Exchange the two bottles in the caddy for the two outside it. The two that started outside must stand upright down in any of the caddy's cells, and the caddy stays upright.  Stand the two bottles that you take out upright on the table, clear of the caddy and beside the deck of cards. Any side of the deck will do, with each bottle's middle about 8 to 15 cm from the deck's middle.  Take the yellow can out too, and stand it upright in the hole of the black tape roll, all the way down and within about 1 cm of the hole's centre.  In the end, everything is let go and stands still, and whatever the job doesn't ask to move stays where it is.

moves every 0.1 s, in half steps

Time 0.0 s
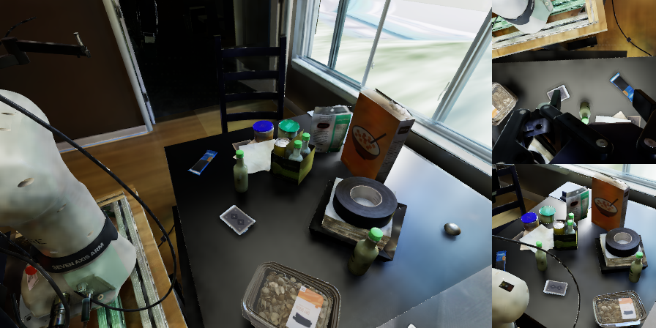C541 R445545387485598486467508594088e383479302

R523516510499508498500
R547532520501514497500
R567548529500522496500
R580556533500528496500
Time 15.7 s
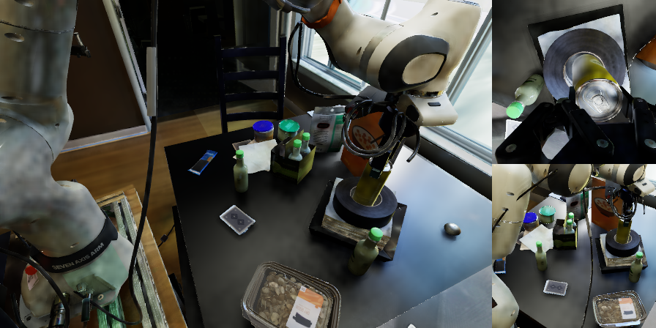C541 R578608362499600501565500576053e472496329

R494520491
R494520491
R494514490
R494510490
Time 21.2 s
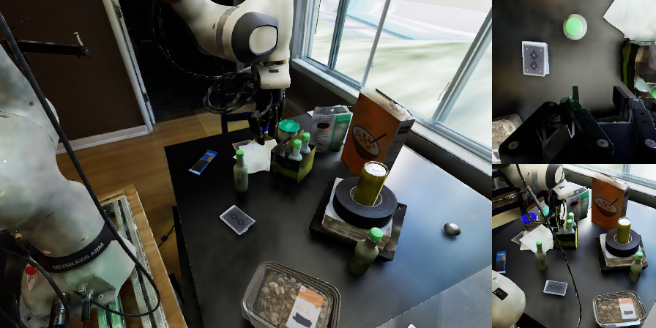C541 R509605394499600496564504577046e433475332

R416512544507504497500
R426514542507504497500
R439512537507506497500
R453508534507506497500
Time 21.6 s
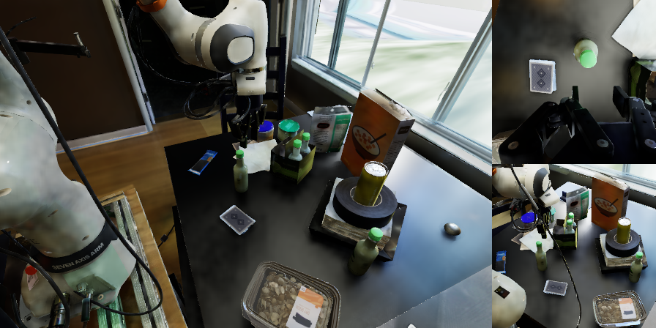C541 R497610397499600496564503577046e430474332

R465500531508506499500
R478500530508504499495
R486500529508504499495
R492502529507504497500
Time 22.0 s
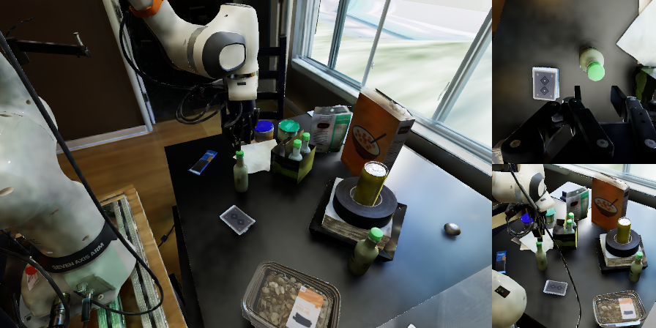C541 R493613397499600497564503577041e429474332

R493504531506504498500
R495504532506504498500
R496506534506504500500
R498508533506502498500
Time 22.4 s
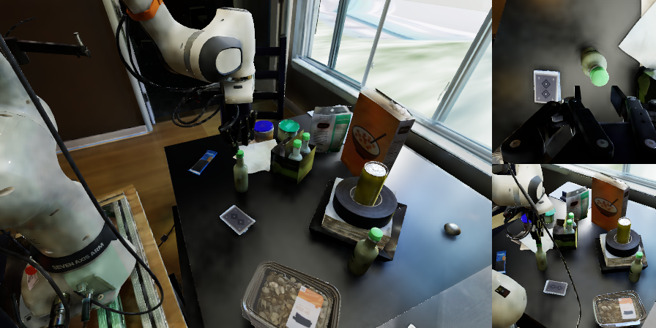C541 R491614397499600497565502576041e429474332

R502506533506502500500
R504502533506502498500
R506498532506502498500
R508496531
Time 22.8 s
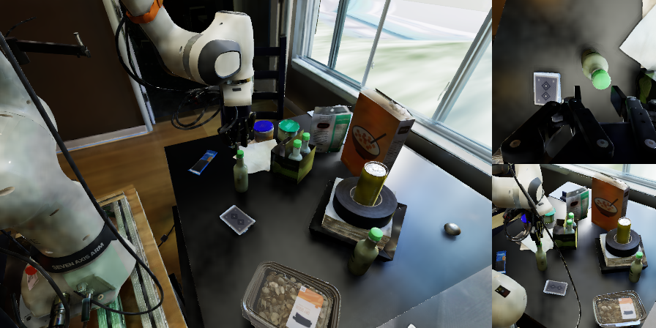C541 R490616397499600498565502576041e430474333

R508494531
R508494531
R507494529
R509496522
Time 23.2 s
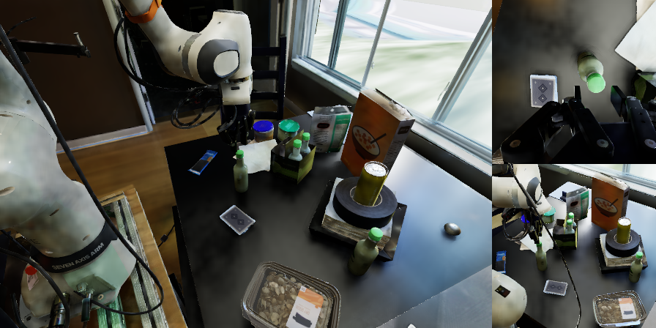C541 R490615400501600499565500576041e430474333

R510498515
R509500507
R504502500
hold
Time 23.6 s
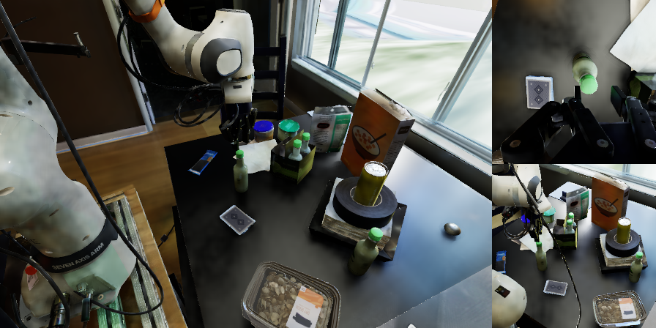C541 R492615402500600500565500576041e431474334

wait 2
R499498498
R499498498
R499498496
R499498496
R499498496
R499498496
R494520496
R491540495
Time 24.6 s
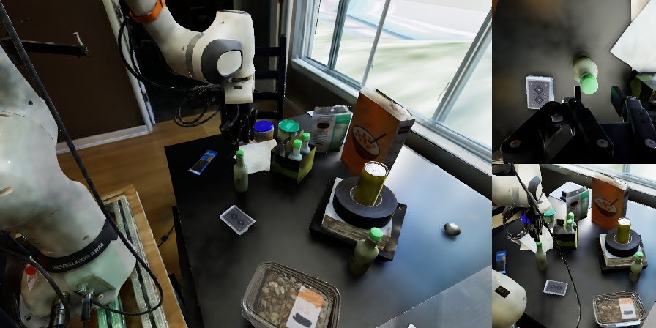C541 R492615401500600500565500576041e431475334

R491556495
R494566496
R497558497
R501548497
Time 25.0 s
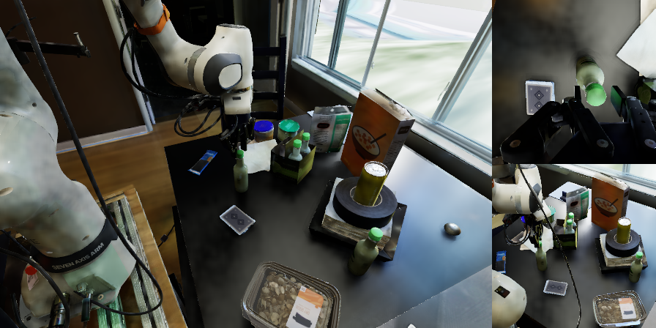C541 R490623401499600499565501576041e436476336

R504530499502502499491
R506518498501502497491
R507510497501502497493
R508506499
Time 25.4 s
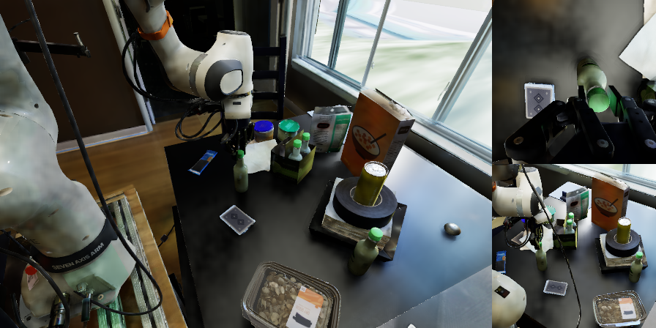C541 R490625401499600500565501576032e438477337

R508506499
R508506499
R506506498
R502506499
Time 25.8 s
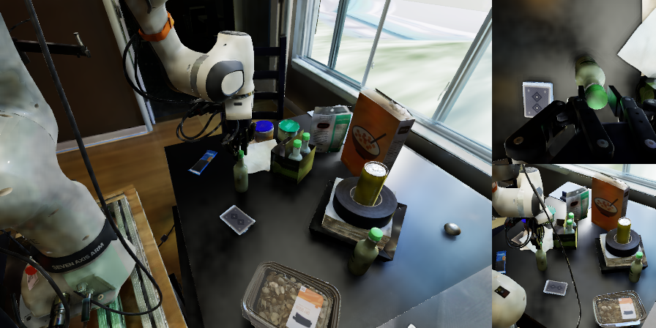C541 R491625401500600500565500576032e439477337

R498504501
R496502501
R494500502500500500468
R496498501500500500468
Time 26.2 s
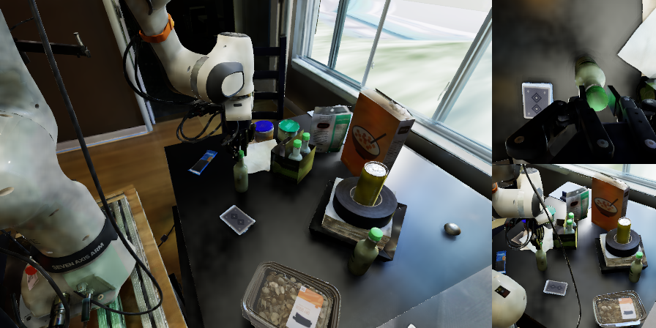C541 R491626401500600500565500576028e439478338

R497498499500500500470
R499496498500500500475
R499478498500500500475
R499458498500500500475
R500420500
R501382502
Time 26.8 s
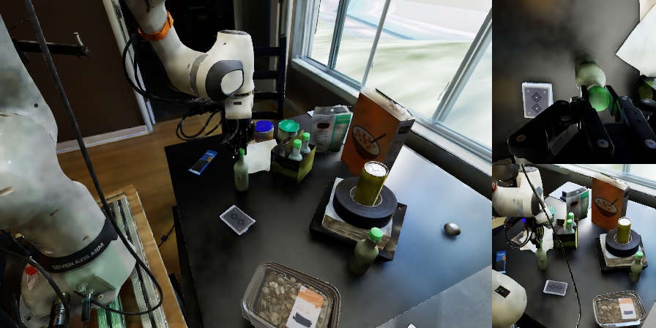C541 R491623401500600500566500575026e437477337

R517356521
R530346544
R550358566
R564376580500496504490
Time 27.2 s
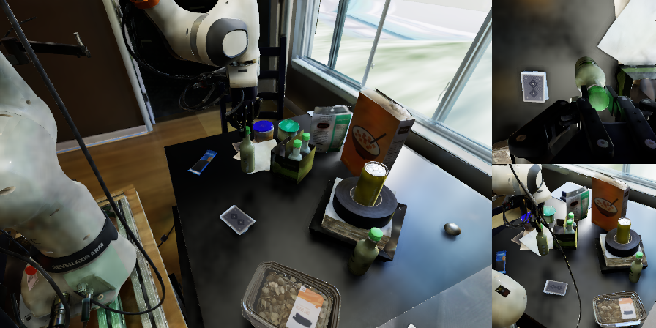C541 R496607405502600500567498574026e429474333

R567404579500496506490
R570426575498496507490
R570446569498494507490
R576458562498494507490
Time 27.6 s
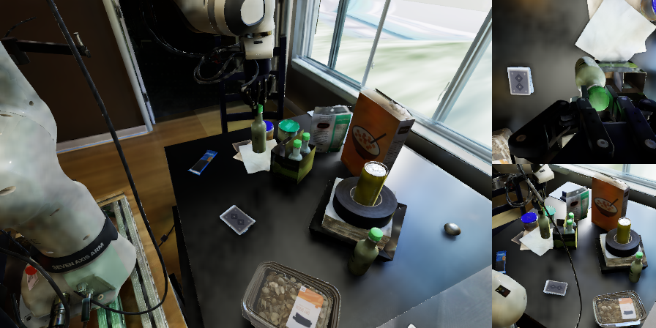C541 R506594416503600501567497574026e433475335

R584462560498496507490
R588462554497496508490
R594464549496496506490
R598466547498496505490
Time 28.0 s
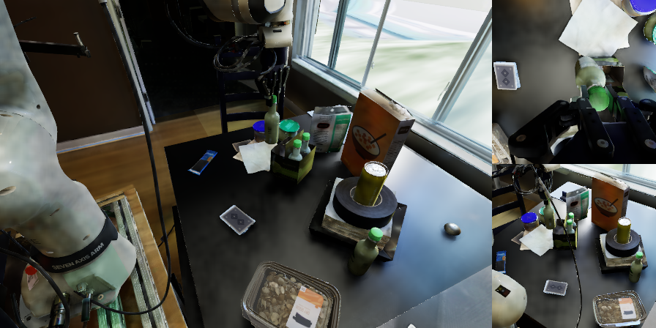C541 R518590423502600501567498574026e442479340

R597470546498496505490
R591486541498494505490
R582500534498494507490
R569508529498494507490
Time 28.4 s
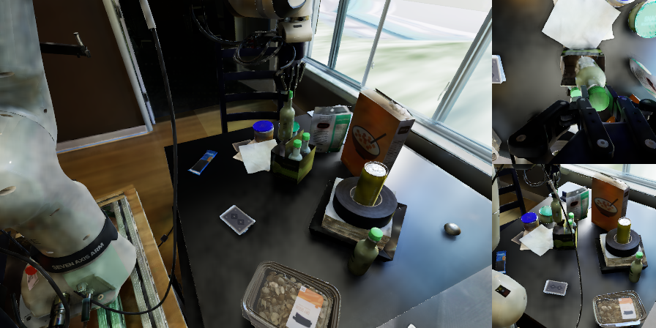C541 R530590428502600500568498574026e451485344

R558510522498494507490
R541502518498492505490
R527502513498492505490
R514500509500492504490
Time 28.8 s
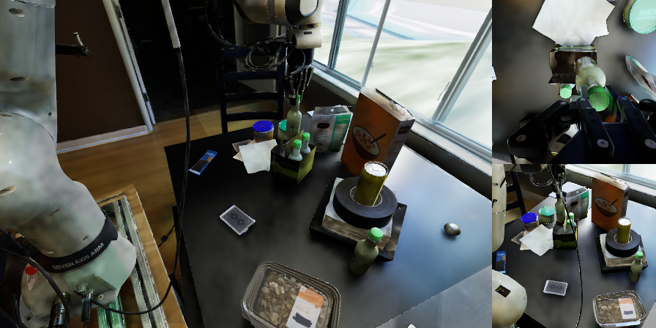C541 R536594430501600500568499573026e456489347

R507500506500492504490
R506500504499492503490
R506502504499492503490
R508502503501494502490
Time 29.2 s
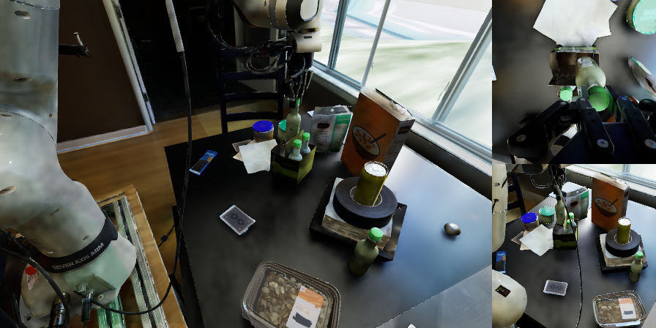C541 R536596429500600499567500574026e457490348

R509504505501494502490
R509498505501494502490
R509494507503494501490
R510488509502494499490
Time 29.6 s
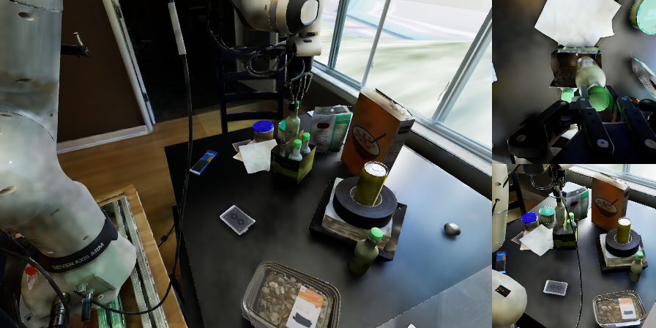C541 R535598429500600499567501574026e458491348

R512486508502494499490
R510484509502494499490
R510484509502494499490
R509486507
R506490504
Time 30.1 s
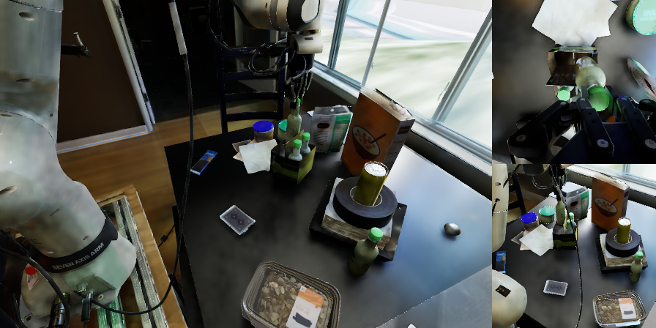C541 R537597430501600499566500575026e458491348

R503496501
hold
hold
R497502497
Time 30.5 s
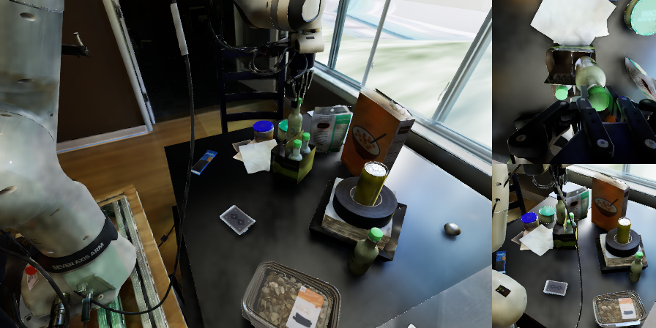C541 R537597431501600500565500576026e458491348

R497500497
R497498497
R497498499
hold
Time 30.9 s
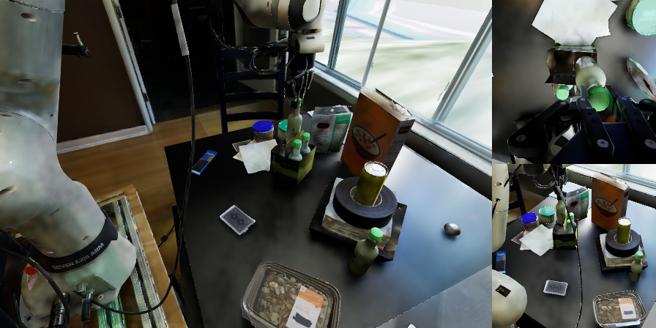C541 R537597430500600499565500576026e458491348

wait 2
R499500503
R500500506
R500504506
R500508506
R500518506
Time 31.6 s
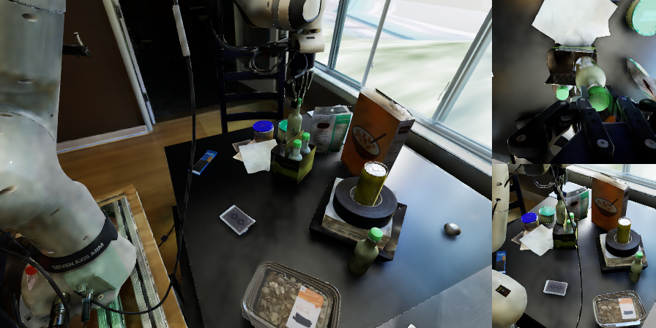C541 R537597430500600499565501576026e459492349

R500526504
R502534506
R502538506
R505544507
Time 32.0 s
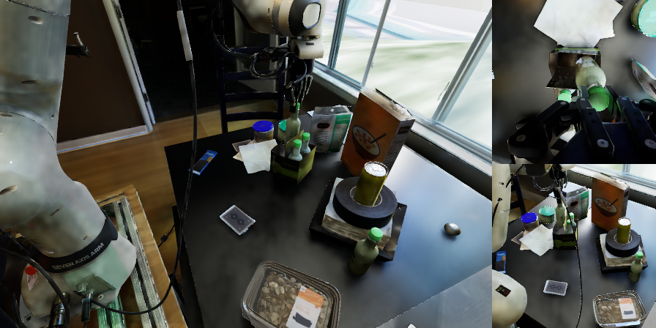C541 R536601430498600498565503576026e460493349

R507550508
R507556508
R507562506505500496490
R505570507504500494490
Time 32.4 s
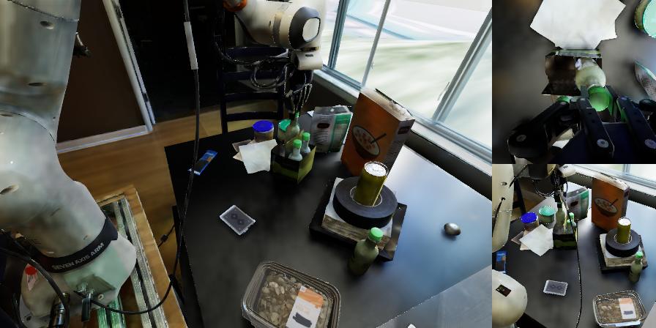C541 R537609431497600498565503576026e462496351

R504572505504500494490
R503558501502500495490
R502552499502500493490
R502544499502500493490
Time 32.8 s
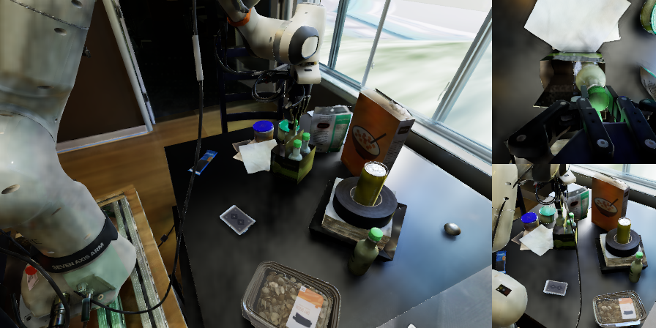C541 R537618431497600499565503576026e465499353

R503538501502500493490
R502534499502500493490
R502530499502500493490
R502526499502500493490
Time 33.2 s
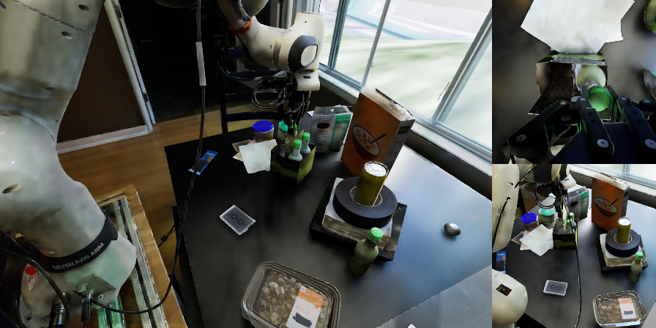C541 R537622431496600499565503576026e466501354

R502524499502500493490
R502520499502500493490
R503518501502500493490
R503518501502500493490
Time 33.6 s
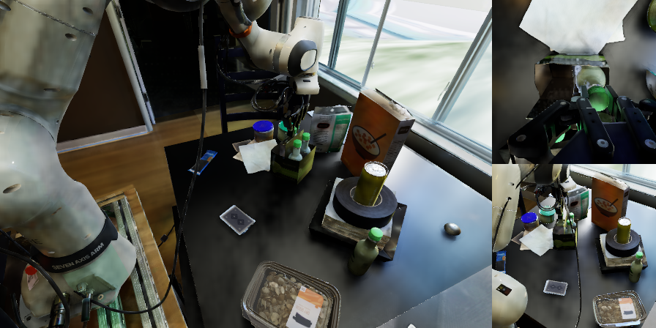C541 R537625431496600499565503576026e467502354

R503516501501500491490
R503514501501500491490
R503510501502502493490
R502508499502502493490
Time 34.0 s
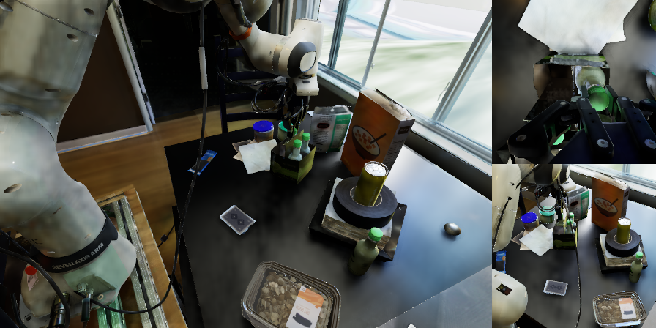C541 R537625431497600499565503576026e467503355

R502508499502502493490
R502508499502502493490
R502508499502502493490
R499508498502502495490
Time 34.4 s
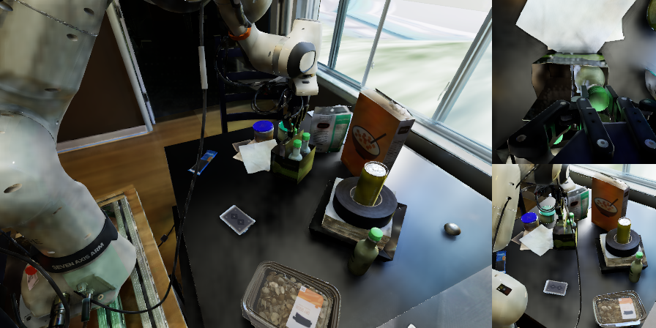C541 R537625431498600499565502576026e467503355

R499508498
R499508498
R499508498
R499508498
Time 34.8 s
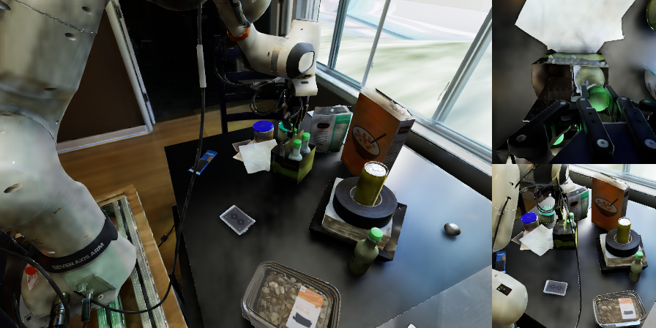C541 R537625431499600499565501576026e466502355

R500508500
R500508500
R500508500
R500506500502502499516
R500506500502502499516
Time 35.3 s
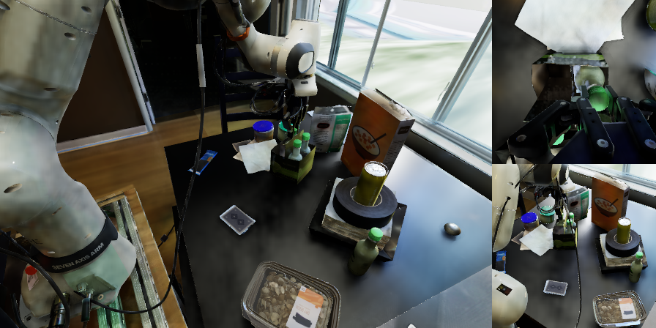C541 R537625431499600499565501576026e466502355

R500502500500500500516
R499496496498500501510
R497468497
R497442497
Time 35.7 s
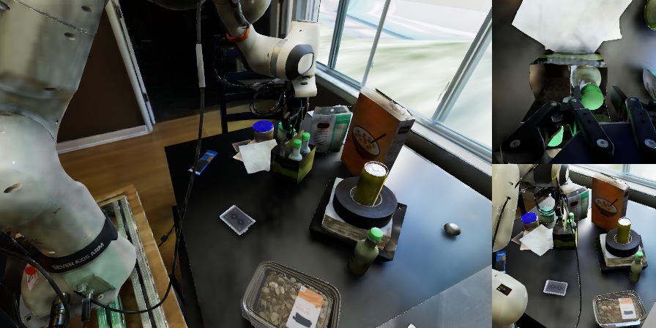C541 R537625432501600500565499576041e466501354

R498398494
R496360491
R497370460498500505500
R500396435497500508500
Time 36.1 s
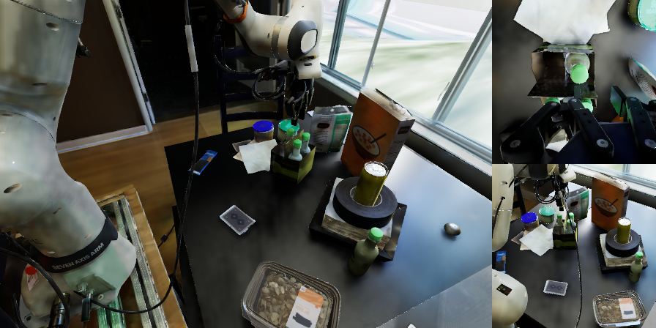C541 R541611431504600501566496575041e462496351

R500428412497500510500
R493462421498498512500
R490478416498496512500
R489484412498496512500
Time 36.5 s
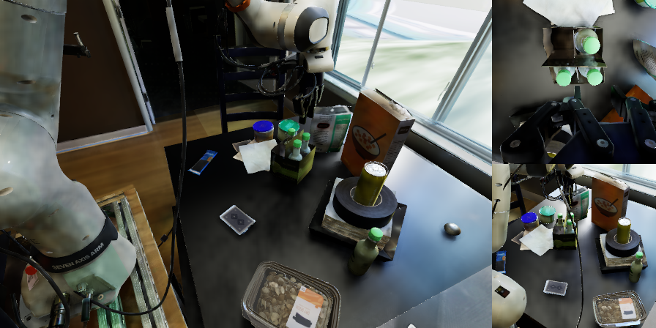C541 R544605420504600500567497574041e460491346

R495482405498496512500
R492480424500496511500
R493480423501496508500
R495482420501494508500
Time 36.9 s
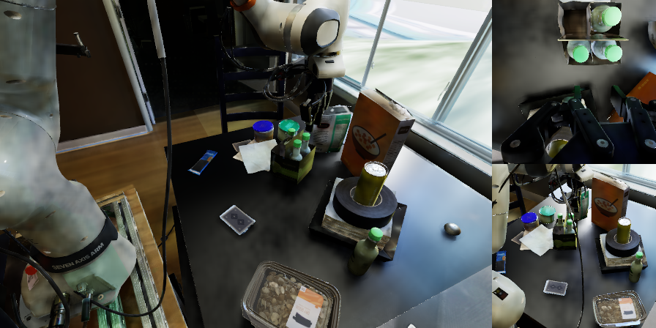C541 R547605409503600499568499573041e459489342

R497484411503494507500
R494486429503494507500
R497488426505496507500
R499488425505496507500
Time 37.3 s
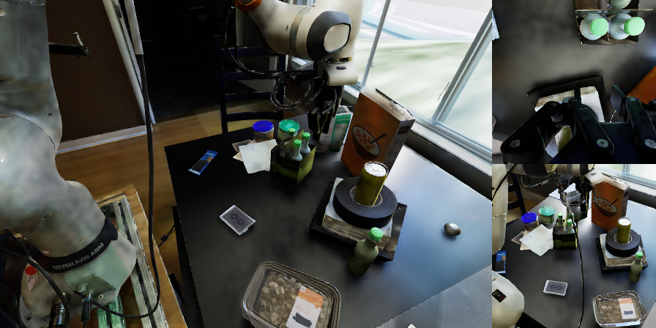C541 R550605396502600498568500573041e458487338

R501490416504496505500
R498488434504496505500
R499490432504494505500
R500490429505494507500
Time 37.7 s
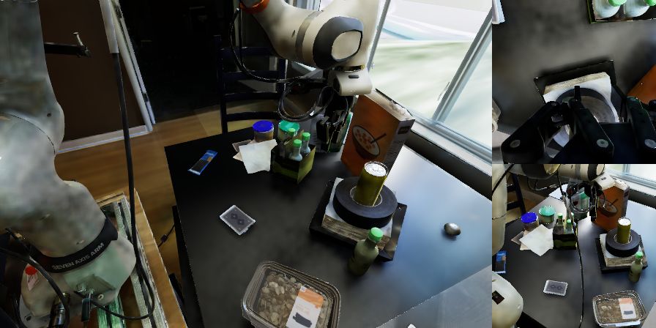C541 R553605385502600498568500573041e458486335

R503492419505494507500
R499490436505496507500
R500492434504496505500
R501494431504496505500
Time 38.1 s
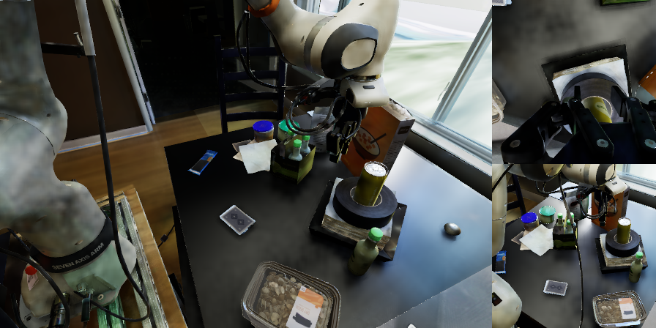C541 R556606375502600498569500573041e458485332

R503496421504494505500
R499494438504494505500
R502494435505494507500
R503494432507496506500
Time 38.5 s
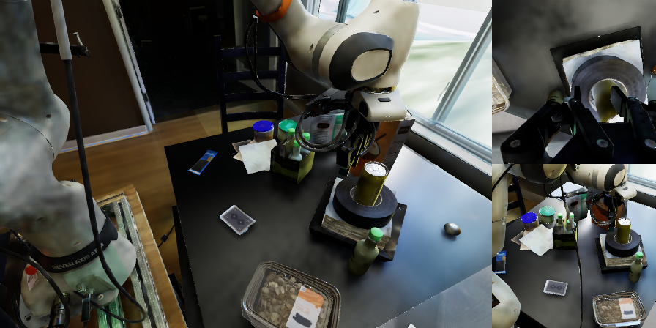C541 R559607362502600497569501573041e459485329

R507496424506496504500
R503496441506496504500
R504500438506494504500
R506502438507494506500
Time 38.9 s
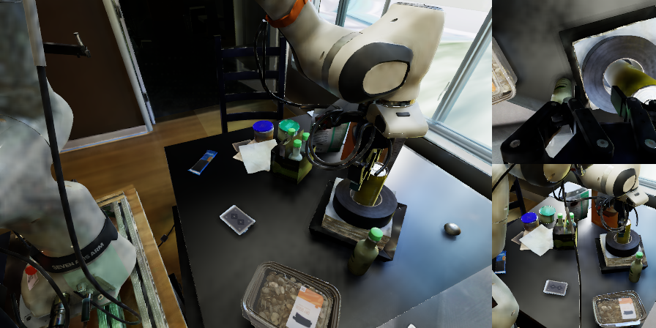C541 R562608352502600497569500572041e459485326

R510506427505494507500
R506504444504496505500
R508510445506496504500
R511516451506494504500
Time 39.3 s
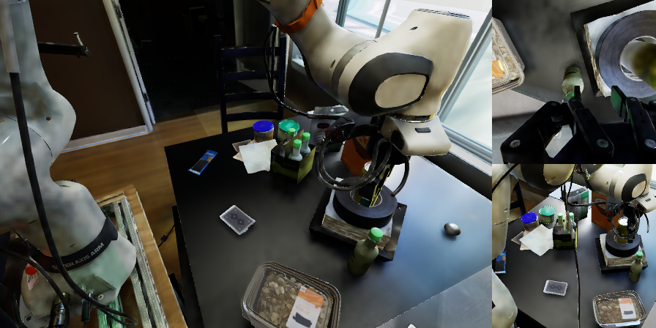C541 R564609339502600497569501572041e460485323

R511518453507494506500
R511518457507494506500
R512514465507496506500
R513514478506496504500
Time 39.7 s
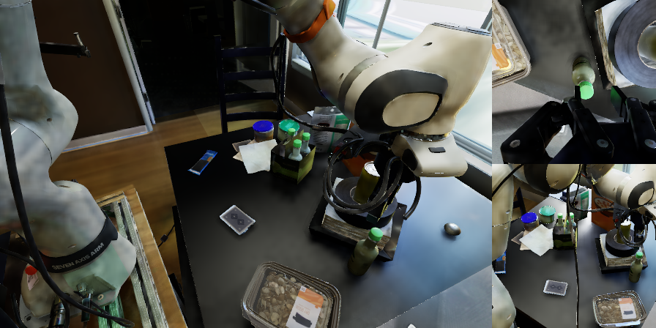C541 R565611331501600497570501572041e462486321

R513514489506494504500
R513514495506494504500
R511514496506494504500
R511514496506494504500
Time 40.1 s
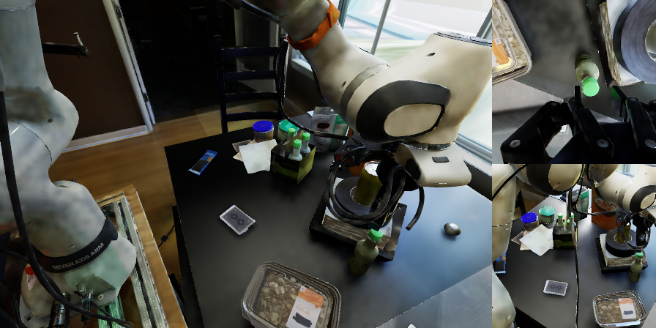C541 R566613329502600497569501572041e463487321

R512512493506496504500
R512512493506496504500
R512508497506496504500
R510506503506494504500
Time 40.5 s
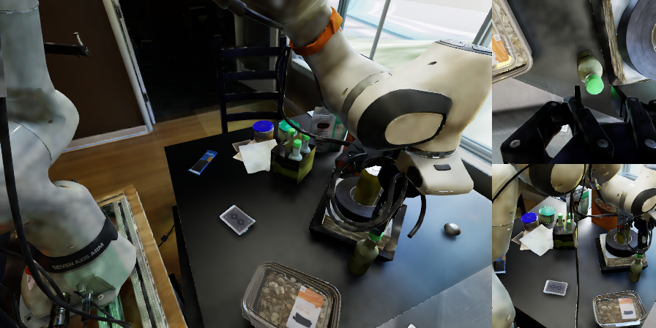C541 R567615327502600497570501572041e464488320

R509502507506494504500
R509500507506494504500
R509498507506494504500
R507498508506494504500
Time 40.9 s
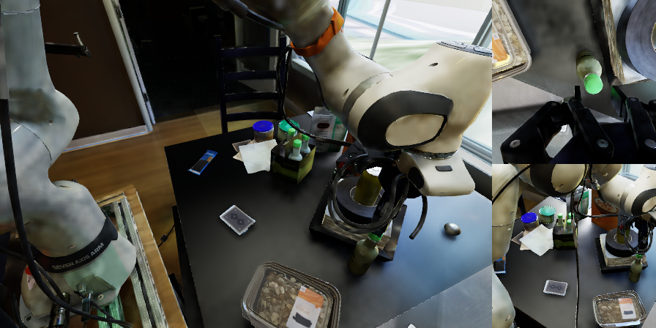C541 R567615327502600498569500573041e464488320

R505500507506496504500
R501500504504498505500
R497500503502498506500
R495498504
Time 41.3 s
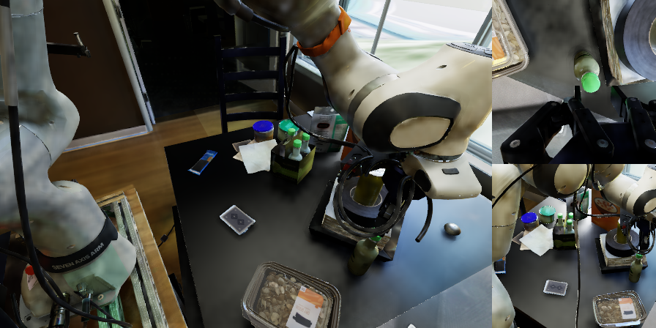C541 R568616327501600499568500574041e465489320

R495498504
R495498504
hold
hold
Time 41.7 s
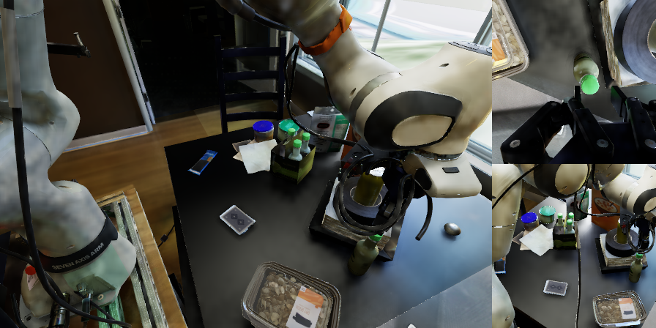C541 R568616328500600500567500574041e466489320

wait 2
R497520497
R496542495
R496558495
R499566496
R504556499
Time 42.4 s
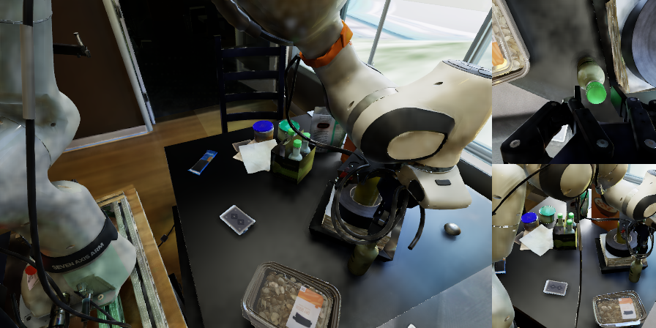C541 R566622327497600500568502574041e468491320

R506542500
R508524499500500494491
R508510499500500494491
R508504499500500494493
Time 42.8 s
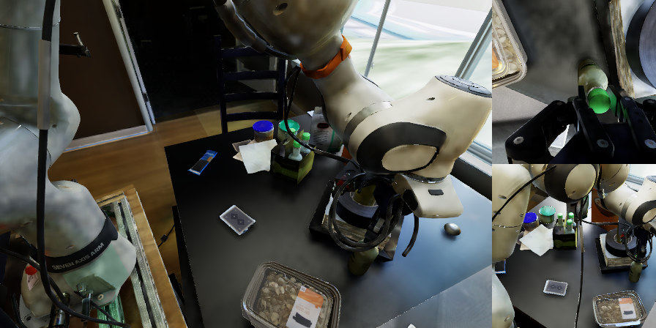C541 R566626327497600500568502574032e470493320

R508502499500500494500
R508502499500500494500
R508502499500500494500
R506502498
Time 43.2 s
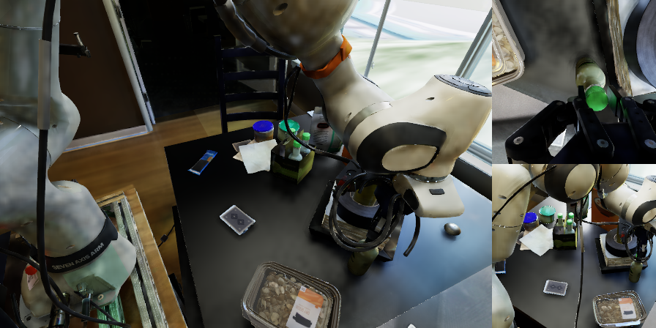C541 R567626328499600500568501574032e470493320

R501504497
R497504497
R497504497
R497502497500500500468
